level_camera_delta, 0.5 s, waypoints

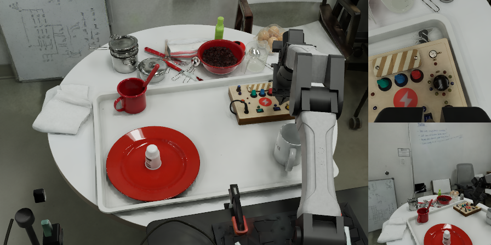R 291 880 913, 5 88 47, 99 0 -10, 0. Camera 947, 0 73 69, 100 0 0

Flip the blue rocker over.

R494507504502499500500
